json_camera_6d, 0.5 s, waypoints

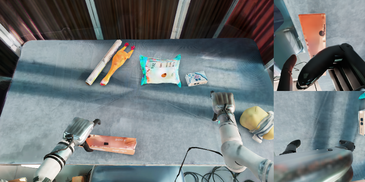R 339 75 794, 4 39 92, 10 -92 39, 100, tips -1 71 137, -7 157 143, -16 79 91, -33 80 77, -49 79 65. L -175 187 733, 37 48 80, 16 -88 45, 98, tips -9 69 143, -4 155 150, 11 78 90, 26 80 78, 42 87 67. Camera 863, -3 -46 -88
{"right": {"position": [0.339, 0.075, 0.794], "rotation": [-0.994, -0.076, 0.074, 0.099, -0.916, 0.389], "gripper": 0.100, "thumb": [-0.001, 0.071, 0.137], "index": [-0.007, 0.157, 0.143], "middle": [-0.016, 0.079, 0.091], "ring": [-0.033, 0.080, 0.077], "little": [-0.049, 0.079, 0.065]}, "left": {"position": [-0.175, 0.187, 0.733], "rotation": [-0.916, 0.041, 0.398, 0.157, -0.878, 0.451], "gripper": 0.098, "thumb": [-0.009, 0.069, 0.143], "index": [-0.004, 0.155, 0.150], "middle": [0.011, 0.078, 0.090], "ring": [0.026, 0.080, 0.078], "little": [0.042, 0.087, 0.067]}}

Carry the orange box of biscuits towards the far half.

{"right": {"position": [0.339, 0.075, 0.793], "rotation": [-0.994, -0.077, 0.074, 0.100, -0.915, 0.390], "gripper": 0.104, "thumb": [-0.001, 0.073, 0.137], "index": [-0.007, 0.156, 0.143], "middle": [-0.016, 0.079, 0.091], "ring": [-0.033, 0.080, 0.077], "little": [-0.049, 0.079, 0.065]}, "left": {"position": [-0.174, 0.198, 0.739], "rotation": [-0.914, 0.017, 0.404, 0.185, -0.872, 0.454], "gripper": 0.104, "thumb": [-0.009, 0.071, 0.142], "index": [-0.003, 0.154, 0.150], "middle": [0.011, 0.078, 0.090], "ring": [0.026, 0.080, 0.078], "little": [0.042, 0.087, 0.067]}}
